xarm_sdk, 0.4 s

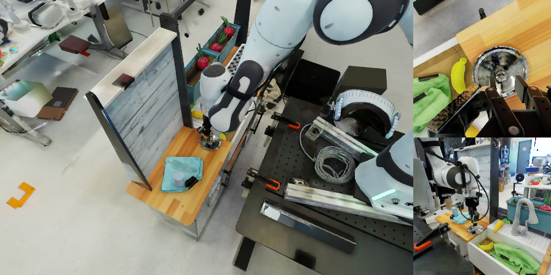R 567 -4 52, -1 0 -100, 41 91 0, 29. Camera 323 494 854, 27 -49 -83, -88 -48 0
arm.set_servo_cartesian([567.3, -3.7, 52.1, 179.9, -0.5, 155.6])
arm.set_gripper_position(288)

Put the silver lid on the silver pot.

arm.set_servo_cartesian([567.4, -4.1, 50.1, 180.2, -0.2, 155.1])
arm.set_gripper_position(286)
